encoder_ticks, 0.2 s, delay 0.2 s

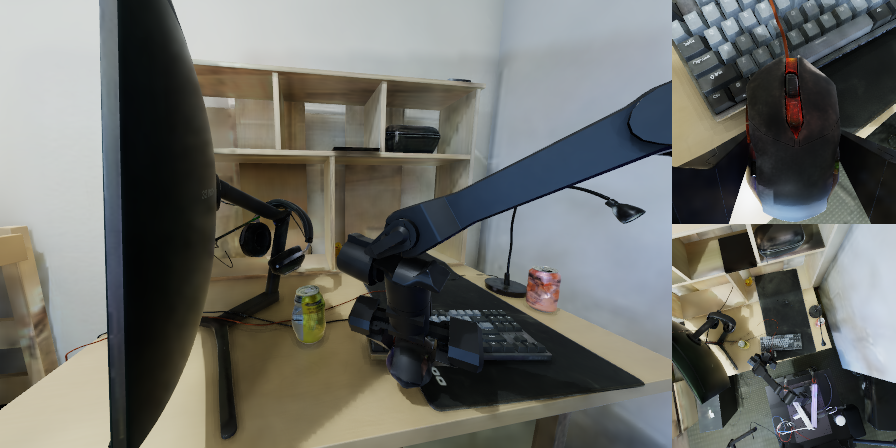R joints 38 122 92 -53 23 73, 376 210 67, 32 -25 -91, -60 -80 1, 60. Camera 77 381 343, 98 -14 -16, -14 -99 0
2482,3440,3091,1442,2310,2882,60

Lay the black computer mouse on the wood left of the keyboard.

2555,3597,3312,1392,2308,2862,55
